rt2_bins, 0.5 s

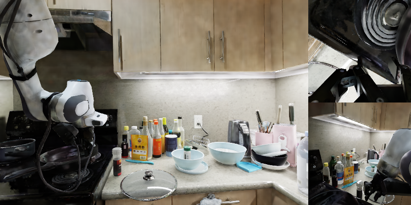R 517 211 145, 28 16 -95, 29 92 24, 47. Camera 25 -323 387, 92 40 -1, 40 -92 -2

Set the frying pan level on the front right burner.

0 121 152 133 134 141 119 119
